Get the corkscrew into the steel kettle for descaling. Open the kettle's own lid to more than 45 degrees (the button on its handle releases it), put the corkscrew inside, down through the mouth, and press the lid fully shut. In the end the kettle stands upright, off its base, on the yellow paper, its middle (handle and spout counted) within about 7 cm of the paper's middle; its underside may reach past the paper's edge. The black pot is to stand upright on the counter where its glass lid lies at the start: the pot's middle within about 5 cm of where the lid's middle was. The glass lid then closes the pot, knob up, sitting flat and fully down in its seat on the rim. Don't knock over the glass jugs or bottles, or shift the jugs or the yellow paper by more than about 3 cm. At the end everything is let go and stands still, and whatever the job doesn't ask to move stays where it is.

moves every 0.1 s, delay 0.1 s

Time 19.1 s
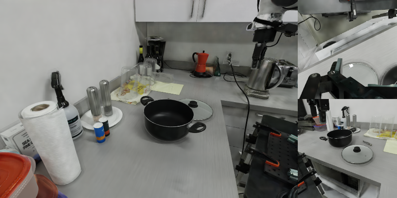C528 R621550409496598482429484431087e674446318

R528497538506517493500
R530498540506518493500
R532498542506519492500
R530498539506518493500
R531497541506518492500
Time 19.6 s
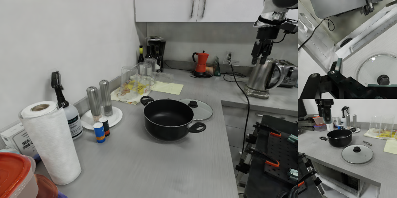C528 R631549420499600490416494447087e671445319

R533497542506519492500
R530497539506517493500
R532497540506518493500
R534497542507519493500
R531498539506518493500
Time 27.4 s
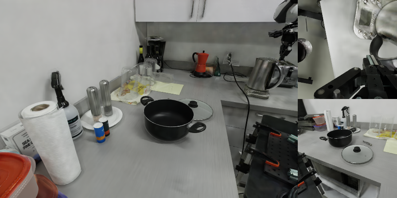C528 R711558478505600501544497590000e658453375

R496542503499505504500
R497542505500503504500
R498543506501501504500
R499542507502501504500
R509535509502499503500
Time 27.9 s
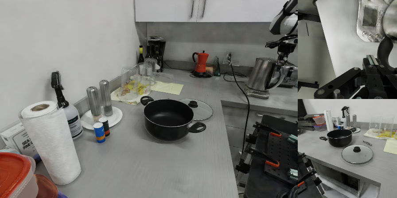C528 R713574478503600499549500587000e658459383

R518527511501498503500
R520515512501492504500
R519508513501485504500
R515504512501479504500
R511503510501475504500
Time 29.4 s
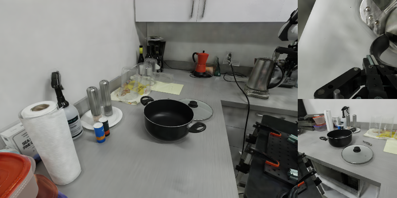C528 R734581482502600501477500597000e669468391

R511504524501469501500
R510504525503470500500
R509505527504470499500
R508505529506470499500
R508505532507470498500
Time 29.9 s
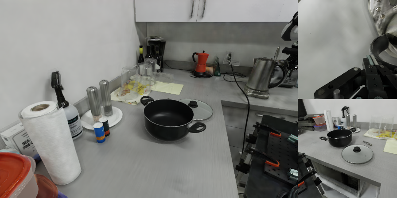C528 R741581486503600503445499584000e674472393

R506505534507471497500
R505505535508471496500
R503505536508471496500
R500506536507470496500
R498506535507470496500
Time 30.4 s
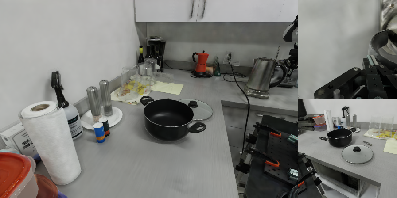C528 R748580493507599512421498561000e678474393

R495506534507473496500
R493506533506475496500
R490507526505482498500
R487507521503488500500
R483498506502492501500
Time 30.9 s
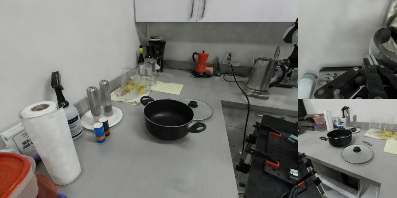C528 R751580499510597520407502538000e681476394

R480489493502494502500
R475470491506493501500
R470451489509491500500
R467435492512490500500
R466427493514489500500
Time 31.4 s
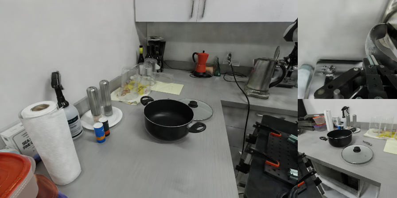C528 R749573500512596526405503532000e680472390

R466426494515488500500
R467429495516488500500
R473452493511491500500
R480474491507494501500
R485492491503496501500
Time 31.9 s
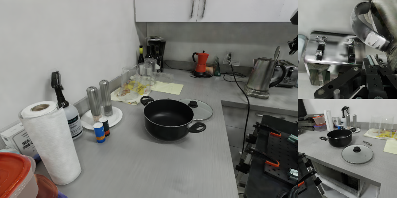C528 R742548501511590542402501522000e674459379

R489501494502497502500
R491503496502497502500
R491501497502498502500
R493499497
R495497498
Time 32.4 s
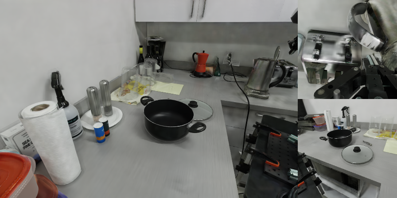C528 R740548500509589544402500520000e674457376

R497496498
R499498499
hold
hold
hold
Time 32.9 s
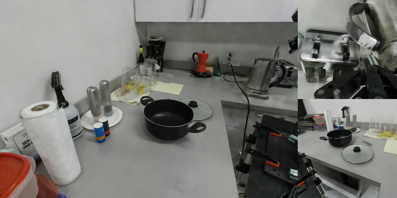C528 R739547499508589545402499519000e673456375

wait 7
R497486503503498499500
R493472505506496498500
R493473504506496498500
R495478501504497499500
R497487497
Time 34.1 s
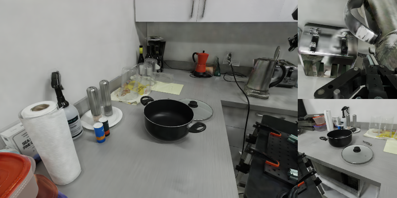C528 R738542501508587549401500517000e672455374

R498495496
R498498495
R497499496
R497498496
R498497497
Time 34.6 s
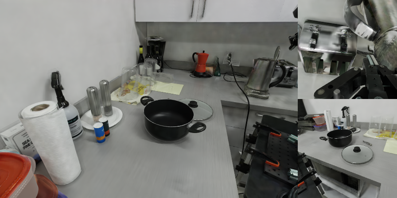C528 R737541501508587549401500516000e672455373

R499497498
R499499499
R500500499
hold
hold
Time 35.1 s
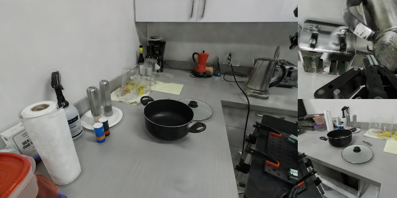C528 R737540500508586550401500516000e672454372

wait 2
R501512491498505501500
R503523482496509501500
R503524480495510501500
R504529475494513501500
R504531473493515500500
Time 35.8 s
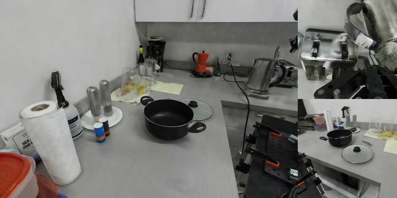C528 R737545497508588547402498520000e672454372

R504534470493516500500
R503525477494512500500
R503528482495511499500
R505532486495510499500
R506541487495511499500
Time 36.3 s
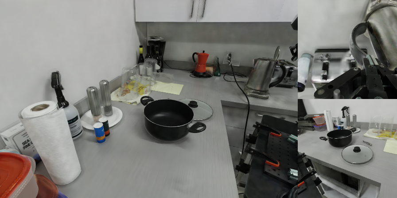C528 R738557488512591539406498534000e671454373

R507534492496509499500
R509538500497506498500
R510541507498505497500
R511547511499504497500
R509538511499504498500
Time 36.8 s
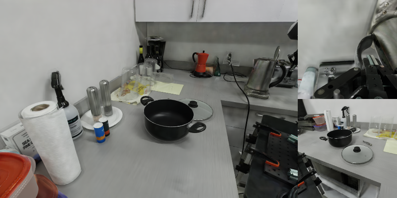C528 R739570484514593535408499540000e672457376

R508540516500503499500
R509540521
R509533522
R513528526
R516522530
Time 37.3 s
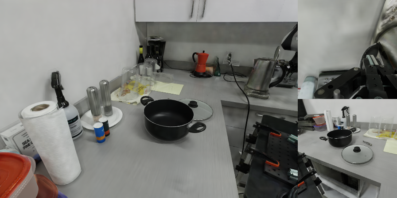C528 R739583485515593534409499542000e675463384

R518515534502497498500
R519511535503494498500
R520508535505487498500
R521507535506482498500
R522506536508478498500
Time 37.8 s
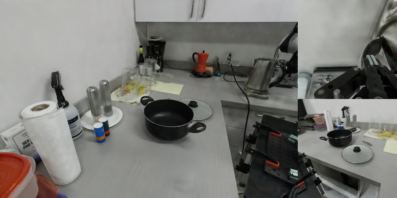C528 R743586494514592537406500535000e680469388

R522505537508477497500
R519506536508478498500
R516506536508480499500
R512506529506486500500
R509506522504492500500
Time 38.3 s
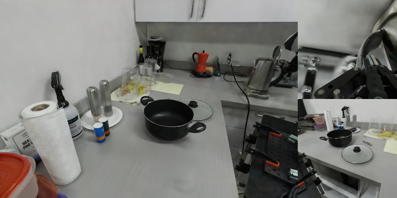C528 R748586502505588548400501509000e691475387

R506506516502496500500
R504505512
R505491503506499501514
R507477495512500501512
R510463487517501500540
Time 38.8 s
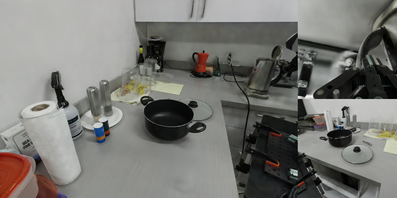C528 R749586505502585552400500504007e695476385

R512455476519502498540
R505466476512501498540
R499480480506500498531
R494493487501500498522
R491500493499500498513
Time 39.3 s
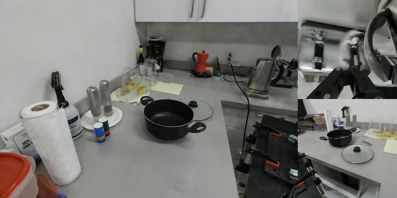C528 R754573501503573568400499505045e702472374

R492502495
R495501495
R497500496
R499498497
R500499498
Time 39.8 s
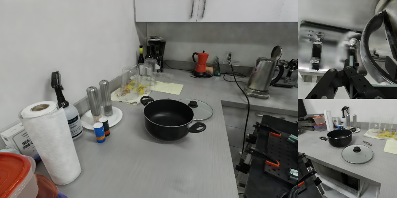C528 R751574500503574567400500505054e702471373

hold
R502501499
R502501500
hold
hold
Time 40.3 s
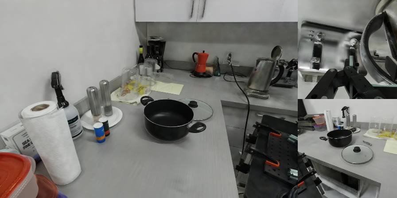C528 R752573499504574567400501505054e701471373

hold
hold
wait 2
R501511511
R501523520500501501500
R501526522
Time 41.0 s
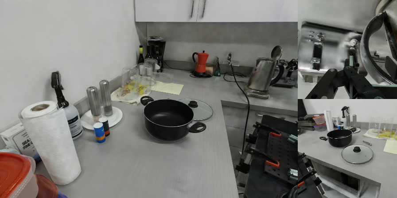C528 R751574500504575567400501506054e701471374

R501532528
R503533529
R506532529
R507529527
R507523522
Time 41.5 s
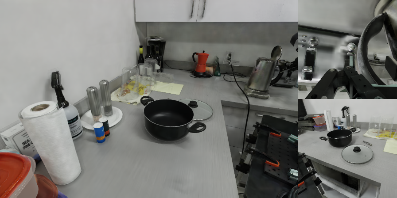C528 R750582506503575566400499506054e701477380

R507520519
R507518517
R506516515
R506516514
R505516513
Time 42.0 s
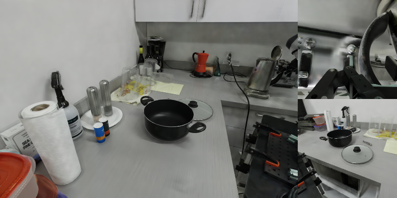C528 R750586511503575566400499506054e702483384

R505517513
R505517513
R505515511
R506513509
R506510507
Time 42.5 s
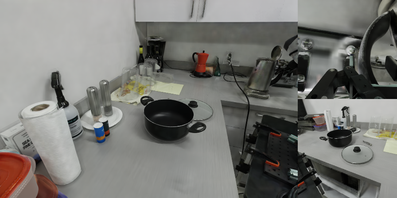C528 R749589514503575566400499506054e702486386

R506509505
R506509504
R505509504
R504509504
R503507503
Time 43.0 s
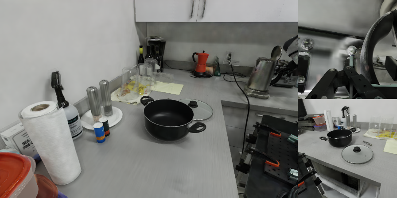C528 R750590514504575566400500506054e702487387

R502503502
hold
R499497501
R498496501
R498497500
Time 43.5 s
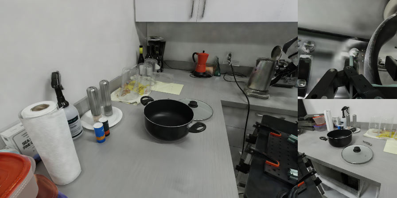C528 R751592515504574567400500506054e703489388

R498498499
R499499498
R499499498
R499499498
R499499498
R499499498
R500500497500500500460
R499500497500500500460
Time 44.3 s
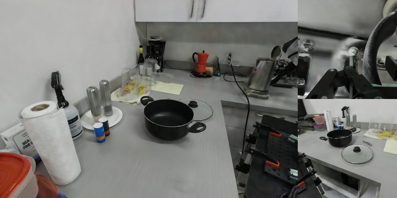C528 R751591516504574567400500506052e703489388

R499500497500500500460
R499501498500500500460
R498501498500500500469
R500501497499500500475
R500501498499500500475
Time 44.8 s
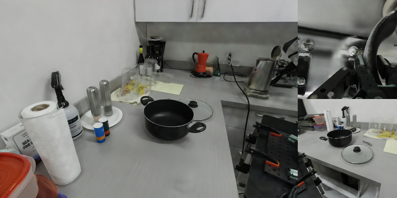C528 R751591516504574567400500506025e703489387

R500501498499500500475
R500501498
R499501498
R499501498
R499501498
R499489498
R499477498
R499458498500499501490
R499440500
R481431505501497503490
R463425510501496504490
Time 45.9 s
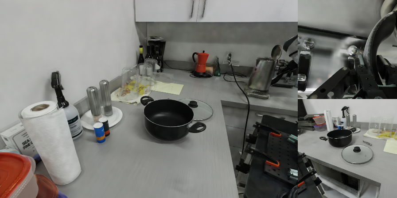C528 R751588514504575566400501506026e701485387

R462436512502497505490
R454451514501497505490
R452465514501497504490
R450473515501497504490
R459475515502498504490
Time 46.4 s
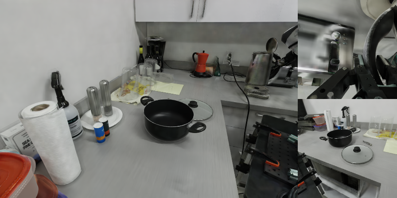C528 R737577515499576565400500499026e694476385

R459473516503498503490
R459470518503498503490
R455468520504498503490
R461466520504499503490
R458466521504499503490
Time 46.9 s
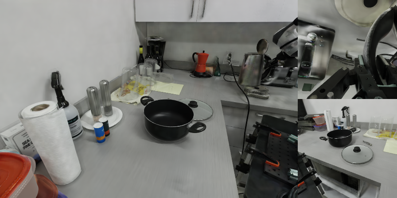C528 R722579517494578562400499492026e690473386

R456466521504499502490
R452467521504498502490
R459468520504499502490
R458469520504499503490
R457469520504499503490
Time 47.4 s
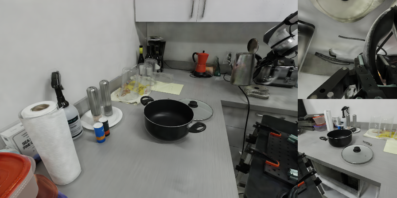C528 R707578519491579561401499487026e685472388

R454469521504498503490
R460468520504499502490
R457468520504498502490
R455468521504498502490
R452469521504498502490
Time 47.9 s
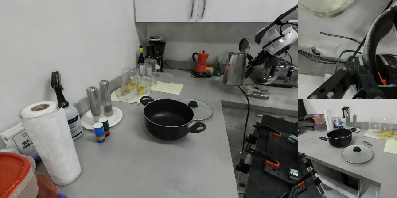C528 R693578521488579560402498482026e680471389

R460470520504499502490
R459470520504499502490
R458471520503498502490
R454471521503498502490
R461471520503498502490
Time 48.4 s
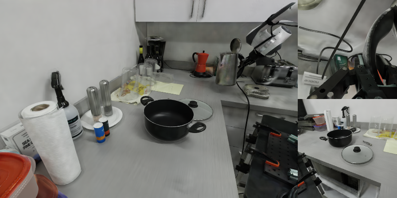C528 R677579524484579559403498476026e675471392

R457471521504498503490
R456471522504498503490
R452472523504498503490
R459472523504499503490
R457473524504498503490
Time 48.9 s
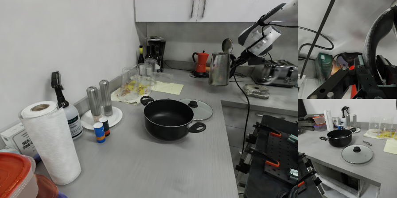C528 R663579525480580557404498471026e670471393

R455474526505498503490
R452475527505498503490
R459475528505499503490
R456476529505499503490
R454478531505498504490
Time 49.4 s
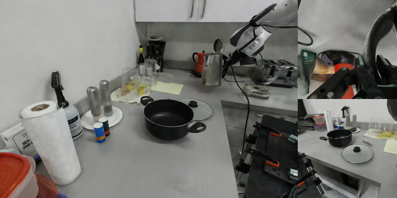C528 R647579526477580556406498465026e664471395

R449479533505498504490
R456480532505499504490
R454481532505498504490
R452481532505498504490
R448481533505498504490
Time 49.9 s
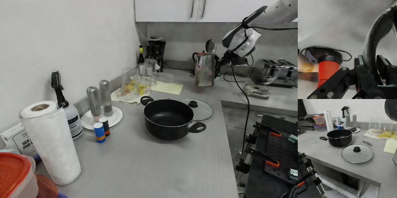C528 R632581528474580554409498459026e658473397

R456480532505499505490
R452480532505498505490
R451481532505498505490
R447481532505498505490
R454481530505499505490
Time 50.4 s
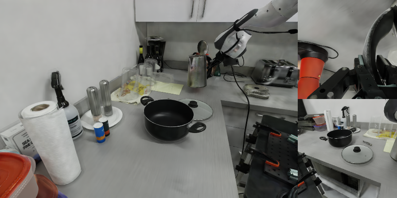C528 R619582530471579554411498454026e653476400

R450481530505498505490
R449481530504498505490
R445481531504498505490
R452481530504499505490
R449482529503498506490
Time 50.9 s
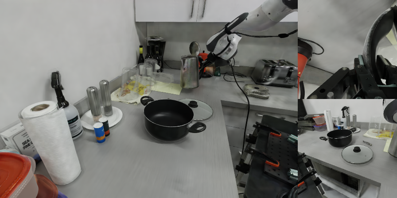C528 R605584532468579553414499450026e647481403

R447482529503497506490
R444482529503497506490
R451481528503498506490
R449482528503498506490
R447482528503497505490
